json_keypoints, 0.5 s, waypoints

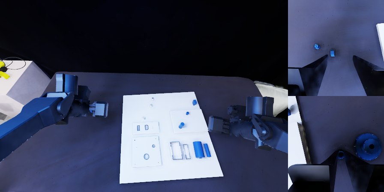R 369 -323 27, 40 -9 -91, -20 -98 0, 12. L 436 267 63, 46 1 -89, -4 -100 -3, 52. Camera 186 22 548, 55 2 -84, 1 -100 -1
{"right": {"points": [321.0, -312.9, 136.9, 372.2, -307.5, 27.3, 365.6, -338.8, 27.4]}, "left": {"points": [380.8, 265.5, 168.9, 434.9, 230.6, 61.4, 438.0, 302.7, 63.8]}}

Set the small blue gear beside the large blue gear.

{"right": {"points": [321.0, -313.0, 135.1, 373.8, -302.0, 25.7, 364.9, -344.6, 25.8]}, "left": {"points": [380.7, 265.5, 168.8, 434.9, 230.9, 61.3, 438.0, 302.6, 63.7]}}
